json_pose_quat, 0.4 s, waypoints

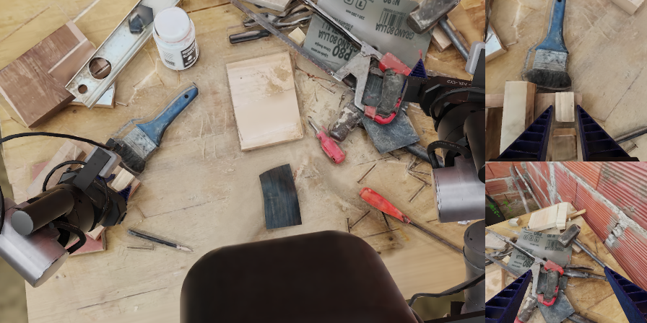R 394 -368 247, 78 -25 -57, -31 -95 -1, 103. L 341 193 47, 41 -40 -82, -70 -71 0, 35. Camera 118 5 1117, 21 -3 -98, -16 -99 0
{"right": {"position": [0.394, -0.368, 0.247], "rotation": [0.070, 0.875, -0.140, 0.457], "gripper": 0.103}, "left": {"position": [0.341, 0.193, 0.047], "rotation": [0.114, 0.882, -0.363, 0.278], "gripper": 0.035}}

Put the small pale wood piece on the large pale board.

{"right": {"rotation": [0.069, 0.875, -0.139, 0.458]}, "left": {"position": [0.339, 0.192, 0.081], "rotation": [0.106, 0.890, -0.365, 0.254], "gripper": 0.036}}
